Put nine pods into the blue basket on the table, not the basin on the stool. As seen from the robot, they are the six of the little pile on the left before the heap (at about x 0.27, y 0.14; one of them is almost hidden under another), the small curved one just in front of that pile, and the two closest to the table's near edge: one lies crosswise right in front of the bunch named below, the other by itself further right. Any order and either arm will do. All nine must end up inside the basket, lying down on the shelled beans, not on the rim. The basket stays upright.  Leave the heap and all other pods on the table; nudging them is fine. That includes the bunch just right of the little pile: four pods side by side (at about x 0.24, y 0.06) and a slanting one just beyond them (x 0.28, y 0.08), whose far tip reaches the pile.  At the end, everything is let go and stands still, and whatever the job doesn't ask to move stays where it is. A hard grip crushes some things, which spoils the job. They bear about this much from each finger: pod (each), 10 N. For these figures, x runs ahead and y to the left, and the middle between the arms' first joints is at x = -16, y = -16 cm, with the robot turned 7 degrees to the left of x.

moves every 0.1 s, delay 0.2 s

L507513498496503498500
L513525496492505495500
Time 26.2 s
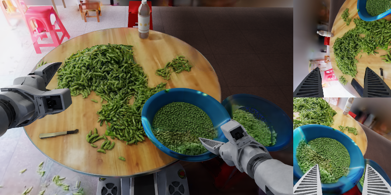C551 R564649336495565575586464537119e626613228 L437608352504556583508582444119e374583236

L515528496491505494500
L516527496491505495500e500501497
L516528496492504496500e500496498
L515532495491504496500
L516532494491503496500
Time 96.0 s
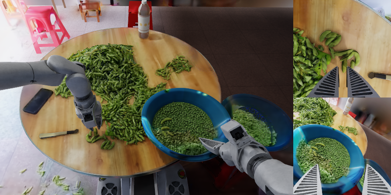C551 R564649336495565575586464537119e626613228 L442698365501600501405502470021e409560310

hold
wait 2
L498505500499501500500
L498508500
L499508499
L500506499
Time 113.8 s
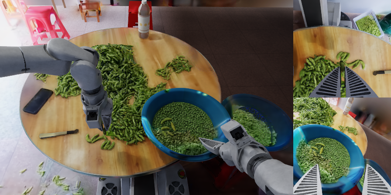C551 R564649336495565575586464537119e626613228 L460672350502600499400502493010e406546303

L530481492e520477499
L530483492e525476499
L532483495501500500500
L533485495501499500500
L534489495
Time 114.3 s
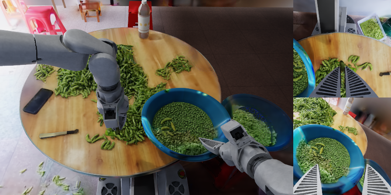C551 R564649336495565575586464537119e626613228 L475662345502600500400502492010e414537303

L534491496501499500500e531485502
L534495497e534487502
L536496501502499500500
L538501501
L537506501501498500500
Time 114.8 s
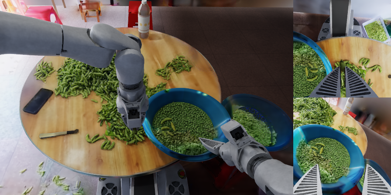C551 R564649336495565575586464537119e626613228 L492657343503600501401503490010e427532305

L536511501
L535514502
L534518503500499500500
L533521503e534512507
L530525503500499499500e533514506
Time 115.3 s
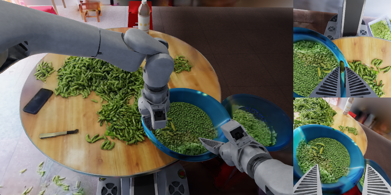C551 R564649336495565575586464537119e626613228 L509661344502600502401503487010e442534309

L527527504
L524529504500499500500
L522532504
L513521503
L510519501
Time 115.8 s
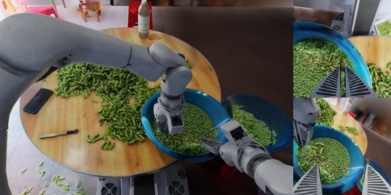C551 R564649336495565575586464537119e626613228 L522673347503600502401503486010e456542313

L510521504
L510522503
L507513502
L505511502
L504512503
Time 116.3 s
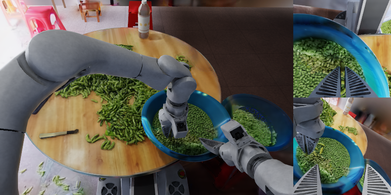C551 R564649336495565575586464537119e626613228 L527682348503600502401503485010e462550315

L504512502
L503510502
L503508502
L503507502
L503507502
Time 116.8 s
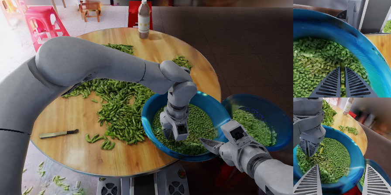C551 R564649336495565575586464537119e626613228 L528687348503600502401503486010e464553315

L502507503
L502506503
L502505502
L502503501501499499515
L502502502501499499515
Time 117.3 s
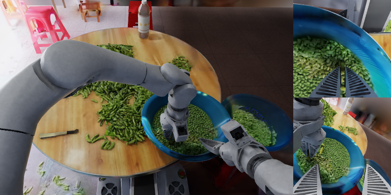C551 R564649336495565575586464537119e626613228 L528690348503600502401503485010e465555316

L501501501501500500509
hold
hold
hold
hold
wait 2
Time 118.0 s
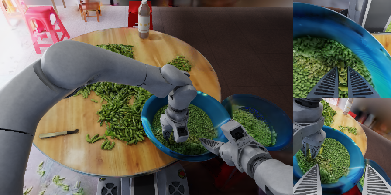C551 R564649336495565575586464537119e626613228 L529690348503600503401503485024e465555316

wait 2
L497489501
L494478501
L489468501499499500500
L486463501
L478459503
L472457503499499500500
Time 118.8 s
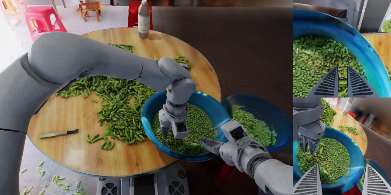C551 R564649336495565575586464537119e626613228 L526682349503600503401503484024e461549315

L468463504
L467470504500498500500
L466480503
L466486503
L465492503499499500500
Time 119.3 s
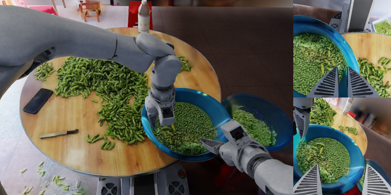C551 R564649336495565575586464537119e626613228 L512665350503600503402503483024e448538311

L465495504
L466499504499499500500
L467501504
L467505504500498500500
L467507503
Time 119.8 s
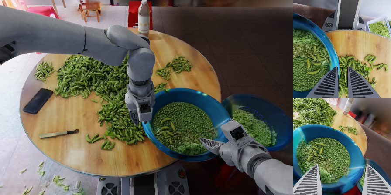C551 R564649336495565575586464537119e626613228 L494663352502600502402502481024e435535308

L468509503
L469510503499499499500
L470512503
L470513502
L470515501499499500500
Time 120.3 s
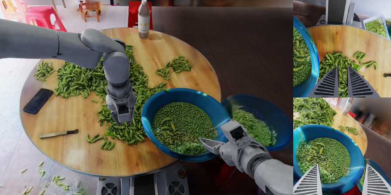C551 R564649336495565575586464537119e626613228 L477668354502600502402502479024e425536307

L471517501
L472518501
L471518502499498499500
L471518503
L472519503
